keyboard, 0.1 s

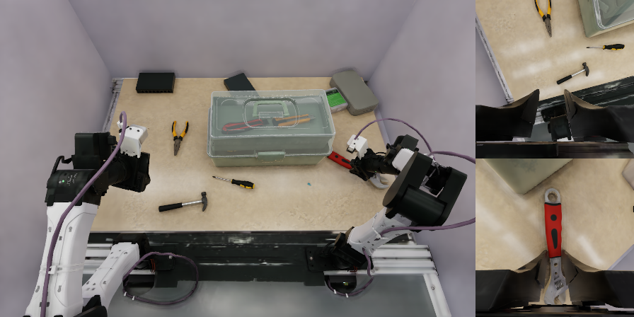R 432 841 426, -41 75 52, 59 -21 78, 31. L -278 655 298, 15 80 58, 96 1 -26, 56. Camera 864, 0 88 48, 100 0 0

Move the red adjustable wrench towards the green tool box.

R> r1 w1 z15
